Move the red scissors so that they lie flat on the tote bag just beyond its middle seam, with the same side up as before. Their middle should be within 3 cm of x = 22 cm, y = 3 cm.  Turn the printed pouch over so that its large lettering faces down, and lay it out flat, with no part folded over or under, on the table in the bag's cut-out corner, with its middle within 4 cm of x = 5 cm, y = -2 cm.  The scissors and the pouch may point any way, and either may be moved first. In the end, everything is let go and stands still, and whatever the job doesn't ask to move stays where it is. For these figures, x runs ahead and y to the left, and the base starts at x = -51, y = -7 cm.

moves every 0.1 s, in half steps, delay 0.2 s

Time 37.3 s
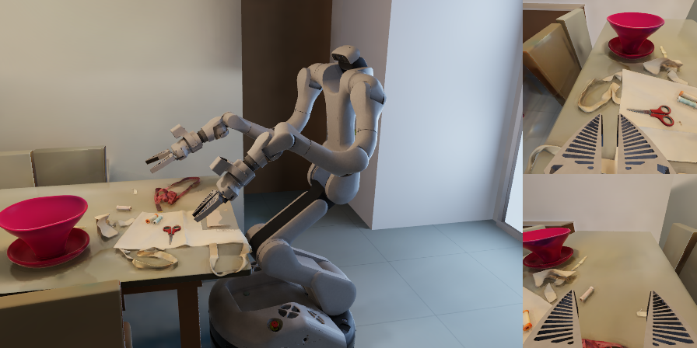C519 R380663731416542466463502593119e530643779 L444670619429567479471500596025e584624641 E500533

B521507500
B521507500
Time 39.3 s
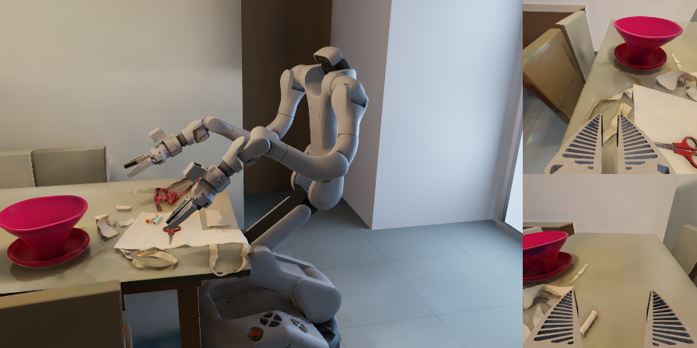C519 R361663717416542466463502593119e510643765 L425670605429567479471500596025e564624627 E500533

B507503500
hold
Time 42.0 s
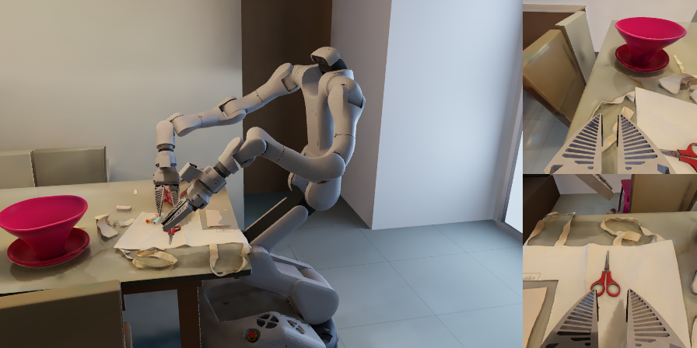C519 R412685660509577436401500486050e475616762 L422670603429567479471500596025e561624625 E500533

hold
hold
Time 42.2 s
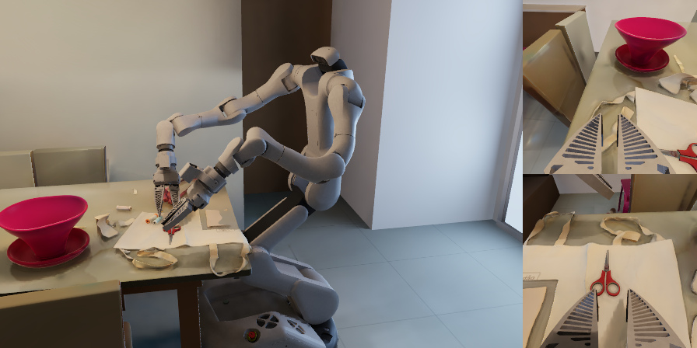C519 R412685660509577437401500486050e475616762 L422670603429567479471500596025e561624625 E500533

hold
R502512484
R507520468
R514522456
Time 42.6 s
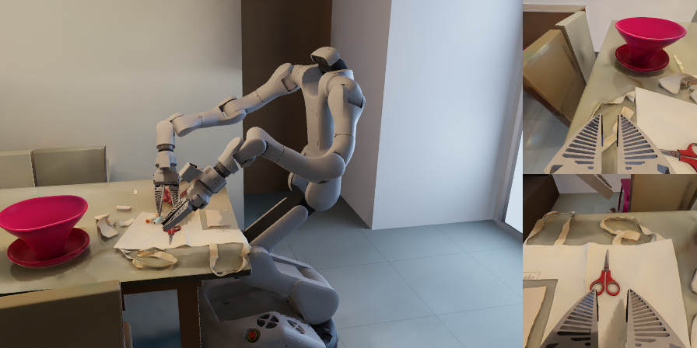C519 R412686660509577437401500486050e475616761 L422670603429567479471500596025e561624625 E500533

R513520453
R509520467
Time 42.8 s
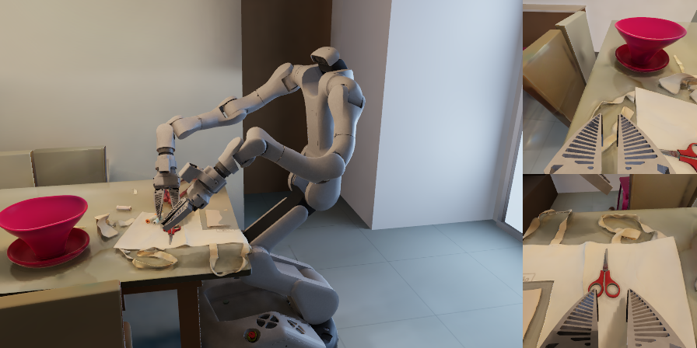C519 R412689657509577437401501487050e476615757 L422670603429567479471500596025e561624625 E500533

R507518479
R505518489
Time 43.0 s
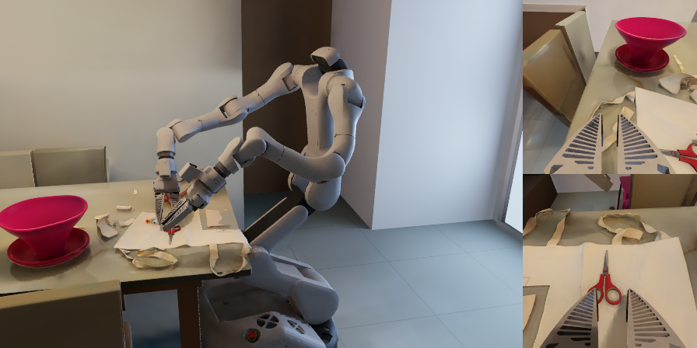C519 R413691654509577437401501487050e478613753 L422670603429567479471500596025e561624625 E500533

R503516493e506492485
R502506494e502498496
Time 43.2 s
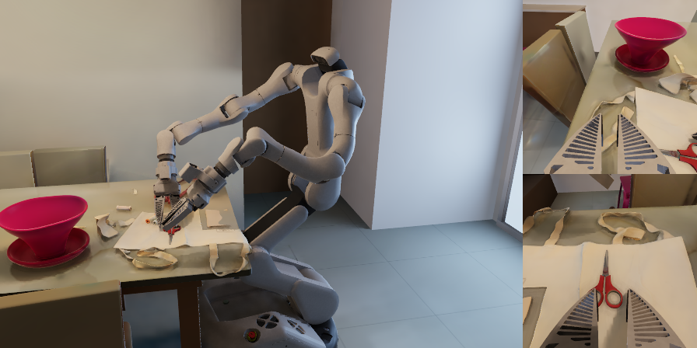C519 R414694653509577437401501487050e479611749 L422670603429567479471500596025e561624625 E500533

R496498498
R496496500
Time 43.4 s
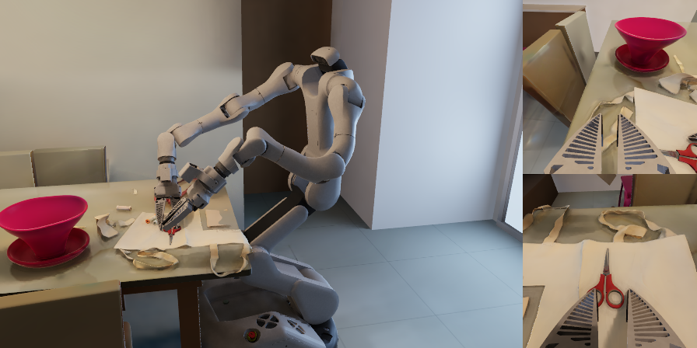C519 R414695652509577437401500486050e479610748 L422669603429567479471500596025e561624625 E500533

Re504508502
R503498497e503510503
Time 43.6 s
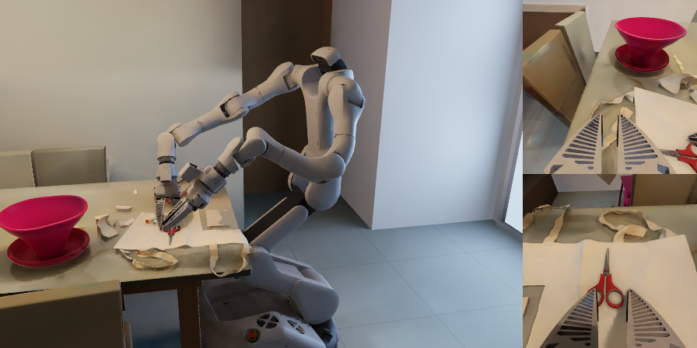C519 R414695652509577437401500486050e479610748 L422669603429567479471500596025e561624625 E500533

Re504510502
hold
